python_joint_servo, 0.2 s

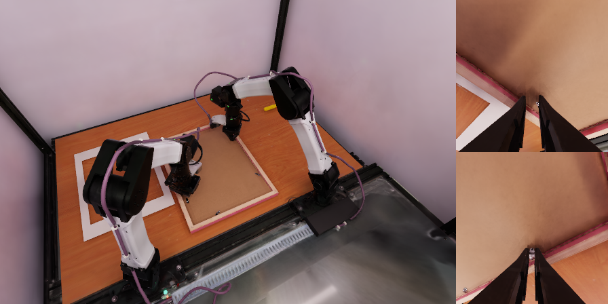R joints 20 128 97 -59 0 -31, 399 -160 23, 0 0 -100, 78 -63 0, 7. L joints -41 101 58 -45 -2 5, 227 113 25, 4 1 -100, -72 -70 -3, 18. Camera -250 178 782, 59 -29 -76, -44 -90 0
right.servo_j([0.355, 2.235, 1.697, -1.030, 0.002, -0.546])
right.gripper.move(0.007)
left.servo_j([-0.711, 1.764, 1.010, -0.791, -0.032, 0.087])
left.gripper.move(0.018)

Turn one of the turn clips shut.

right.servo_j([0.347, 2.228, 1.684, -1.037, -0.003, -0.549])
right.gripper.move(0.000)
left.servo_j([-0.729, 1.715, 1.045, -0.913, -0.011, 0.068])
left.gripper.move(0.030)
